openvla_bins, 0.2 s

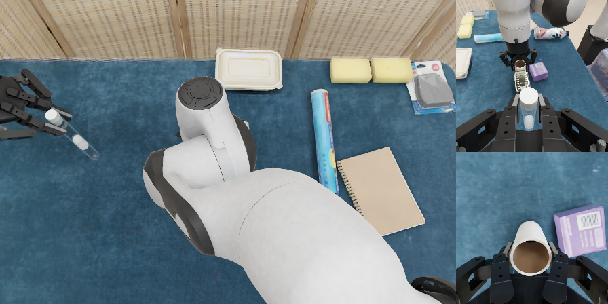R -50 32 826, -2 38 93, -4 93 -38, 43. L -304 -54 611, 74 34 57, -15 92 -36, 21. Camera 862, 1 -36 -93

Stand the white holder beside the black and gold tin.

128 128 126 128 128 128 228 128 128 128 128 128 128 1
